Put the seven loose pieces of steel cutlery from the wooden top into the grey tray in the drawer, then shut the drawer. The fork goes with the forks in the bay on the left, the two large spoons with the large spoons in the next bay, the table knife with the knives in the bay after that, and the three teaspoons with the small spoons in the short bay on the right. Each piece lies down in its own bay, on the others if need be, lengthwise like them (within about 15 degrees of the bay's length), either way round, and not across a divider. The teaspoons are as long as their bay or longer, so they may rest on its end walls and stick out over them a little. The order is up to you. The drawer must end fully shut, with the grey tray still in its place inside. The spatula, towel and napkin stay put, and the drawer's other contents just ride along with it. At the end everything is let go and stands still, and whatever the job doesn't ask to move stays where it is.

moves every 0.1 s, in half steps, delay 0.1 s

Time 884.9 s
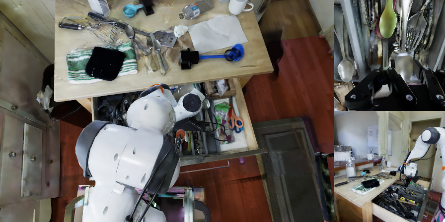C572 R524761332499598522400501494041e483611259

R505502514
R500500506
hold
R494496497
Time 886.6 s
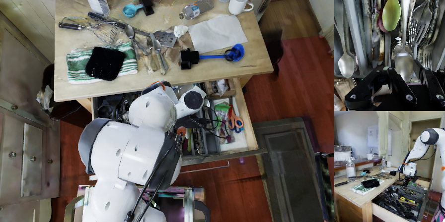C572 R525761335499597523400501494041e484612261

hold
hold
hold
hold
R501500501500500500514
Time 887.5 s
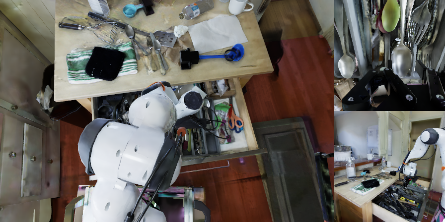C572 R525761334499597523400500494050e484612261

hold
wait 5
R501452501
R501402501
R499356501
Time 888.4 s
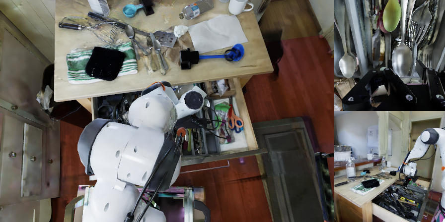C572 R526759334499598522400501493050e483611259

R489330499500500503500
R475324499496500501500
R467328503491498502500
R452346527489498499500
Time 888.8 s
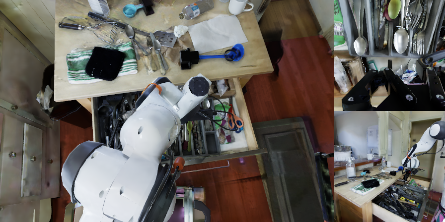C572 R526736336499598520400501491050e480604244

R443362557487496498500
R443402577486496496500
R443440586487498495500
R449470590486498494500
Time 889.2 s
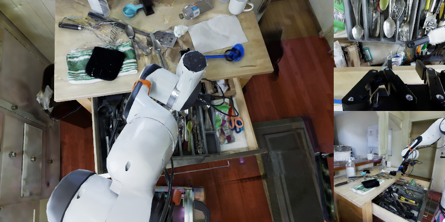C572 R516714344497599516401499488050e479600233

R465492575487500495500
R468508578486500494500
R466516585488500492500
R457518593488498492500
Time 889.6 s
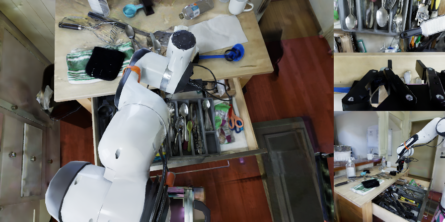C572 R510711351497599511401498486050e477602239

R462518583489498494500
R459520586489498494500
R459522589489498494500
R454524595487498495500
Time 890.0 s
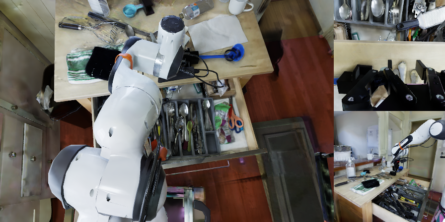C572 R504712361498600507401499484050e476605248

R461524584490500495500
R456526589492500497500
R453528591492500497500
R447526597492500497500
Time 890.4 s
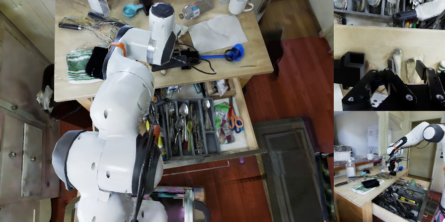C572 R498713371499600503402500482050e474609257

R452524587493502498500
R455526581
R461526573
R464524565
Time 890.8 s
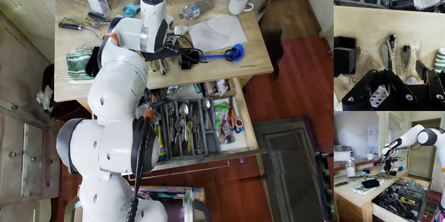C572 R492714380501600501402501481050e472614266

R466524558
R468522551
R471522545
R474520540
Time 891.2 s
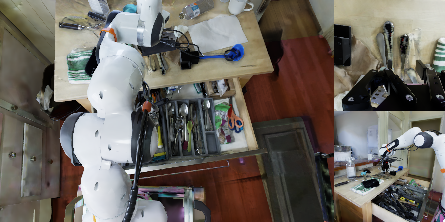C572 R489715386501600500402501481050e471618271

R474520537
R474520534
R474522534
R476522530
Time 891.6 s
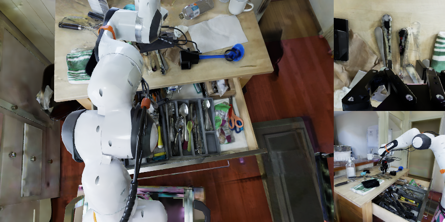C572 R487715389501600500402501481050e471621273

R479522524
R483520520
R485518516
R485518513
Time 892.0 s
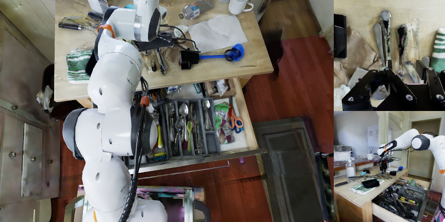C572 R486716391501600500402501481050e470622275

R485518513
R487518512
R492514510
R497506506
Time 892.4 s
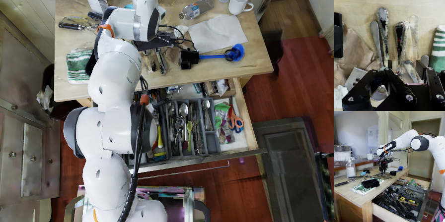C572 R485718392500600500402500482050e470623276

hold
R500496500
R500494497
R500496497
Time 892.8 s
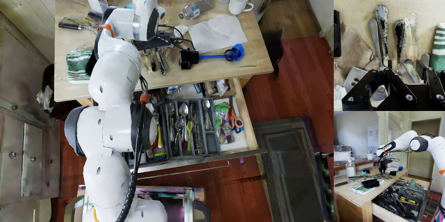C572 R484718393500600500401500483050e470624277

R502498496
R502500496
R502500496
R502500496
R502500496
R502500496
R502500496
R500500497
R499500496
R499500496
R499500496
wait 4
